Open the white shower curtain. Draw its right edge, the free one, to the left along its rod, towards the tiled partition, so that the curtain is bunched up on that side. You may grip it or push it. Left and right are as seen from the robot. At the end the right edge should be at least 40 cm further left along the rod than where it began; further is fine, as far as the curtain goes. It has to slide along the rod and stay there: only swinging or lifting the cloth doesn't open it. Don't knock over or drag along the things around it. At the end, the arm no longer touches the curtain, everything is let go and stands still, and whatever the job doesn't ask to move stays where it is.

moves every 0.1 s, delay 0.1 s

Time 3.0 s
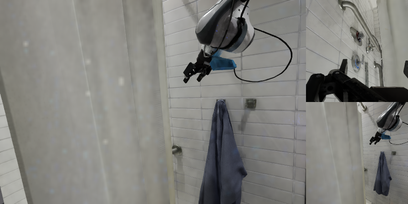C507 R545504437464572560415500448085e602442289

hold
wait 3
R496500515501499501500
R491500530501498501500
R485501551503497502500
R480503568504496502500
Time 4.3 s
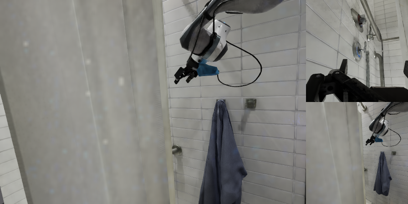C507 R535505465457565563418500443085e587451312

R446501560502492503500
R445500538501493503500
R448499520501494503500
R452498491499494502500
R455497467498495502500
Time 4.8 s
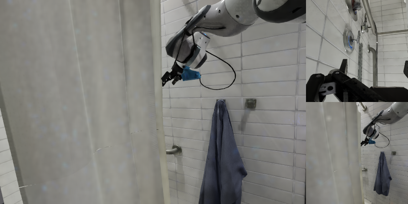C507 R517506480452563561423502437085e578462327

R456496448497495501500
R458496434497496500500
R462498423496496499500
R466499417496496499500
R466500413496496499500
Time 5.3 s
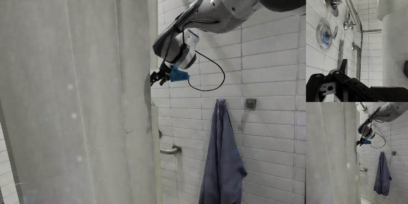C507 R497505466447562558428502431084e574460322

R466500411496495499500
R466500411496495498500
R467501411496495498500
R467501413496496498500
R467501414496496498500
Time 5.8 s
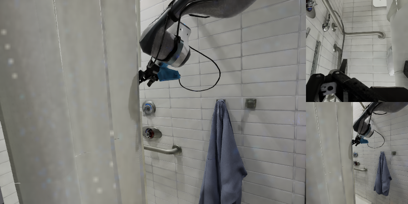C507 R479505437444564552433502425084e576452308

R467501415496496499500
R468501416497496499500
R469501417497495499500
R469501418497495498500
R469501418497496498500
